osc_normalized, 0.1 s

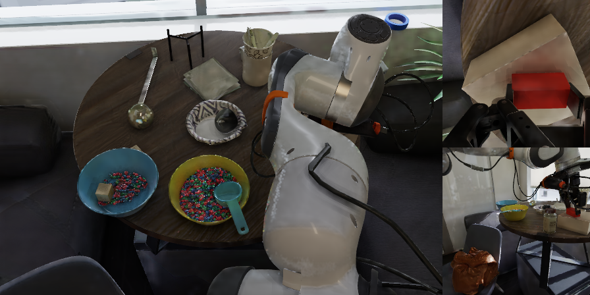R 586 -534 83, 24 -17 -95, 66 75 3, 60. Camera 144 -2 779, 55 -31 -78, -50 -87 -1

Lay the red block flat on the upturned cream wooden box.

[0.000, 0.000, 0.000, 0.004, 0.001, -0.004, 0.54]
